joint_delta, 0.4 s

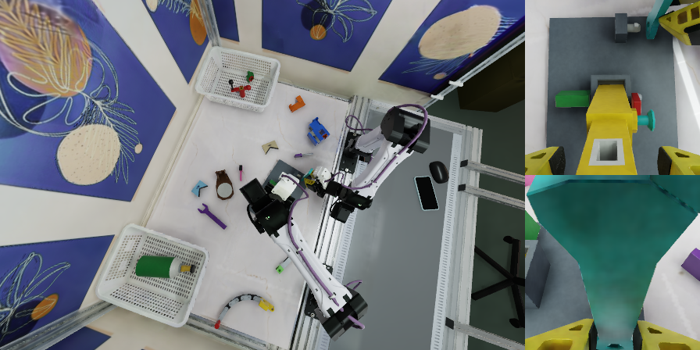R joints 84 99 49 -57 61 110, 171 -105 74, 85 -23 -47, -27 -96 0, 17. L joints -36 105 95 -67 30 66, 264 6 167, -14 -51 -85, -96 26 1, 49. Camera 293 115 847, 8 -22 -97, -95 -31 -1

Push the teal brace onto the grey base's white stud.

R500500500500500500483 L500500503498500500456
